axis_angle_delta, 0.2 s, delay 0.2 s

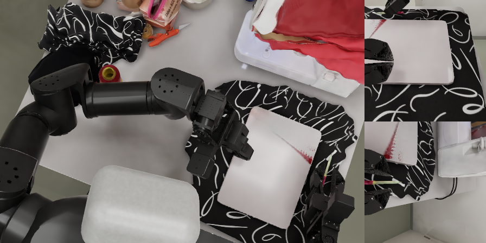R 407 -347 29, 82 9 -57, 11 -99 0, 24. L 332 -135 62, -8 -49 -87, -7 87 -48, 0. Camera 138 -53 1303, 16 8 -98, 46 -89 0

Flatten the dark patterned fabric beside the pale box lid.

right position: -0.2 0.0 -1.0; rotation: 0.39 0.92 0.10 0.4; gripper: 2.3
left rotation: -0.06 -0.26 0.96 0.1
